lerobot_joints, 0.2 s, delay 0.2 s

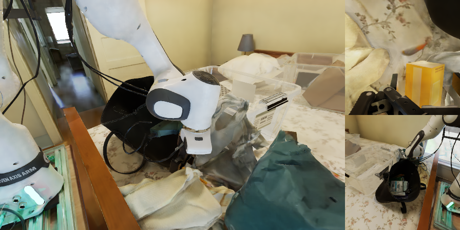R joints -17 24 -8 -132 16 145 32, 439 -192 80, -9 17 -98, 95 32 -3, 76. Camera 193 -550 544, 45 75 -49, 84 -53 -5
{"j1.pos": -17.2, "j2.pos": 24.5, "j3.pos": -8.2, "j4.pos": -132.1, "j5.pos": 16.3, "j6.pos": 144.6, "j7.pos": 32.3, "grip.pos": 87}

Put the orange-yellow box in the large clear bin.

{"j1.pos": -16.5, "j2.pos": 30.5, "j3.pos": -7.9, "j4.pos": -130.5, "j5.pos": 16.7, "j6.pos": 149.1, "j7.pos": 33.3, "grip.pos": 87}
